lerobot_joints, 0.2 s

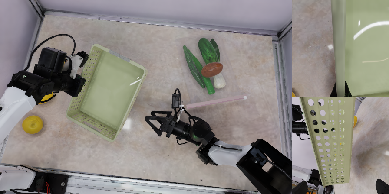R joints 49 113 40 71 -21 60, 266 7 126, 33 94 -5, 44 -20 -88, 95. L joints -16 89 73 -46 10 6, 361 272 159, 40 -28 -87, -43 -90 10, 5. Camera 71 20 920, 32 2 -95, 10 -100 1
{"right_j1.pos": 49.5, "right_j2.pos": 113.4, "right_j3.pos": 39.6, "right_j4.pos": 70.9, "right_j5.pos": -21.2, "right_j6.pos": 59.7, "right_grip.pos": 99, "left_j1.pos": -15.5, "left_j2.pos": 89.0, "left_j3.pos": 73.3, "left_j4.pos": -45.9, "left_j5.pos": 9.5, "left_j6.pos": 6.1, "left_grip.pos": 6}

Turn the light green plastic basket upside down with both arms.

{"right_j1.pos": 50.3, "right_j2.pos": 114.9, "right_j3.pos": 43.1, "right_j4.pos": 70.3, "right_j5.pos": -17.9, "right_j6.pos": 59.7, "right_grip.pos": 100, "left_j1.pos": -15.5, "left_j2.pos": 89.0, "left_j3.pos": 73.3, "left_j4.pos": -45.9, "left_j5.pos": 9.5, "left_j6.pos": 6.1, "left_grip.pos": 0}
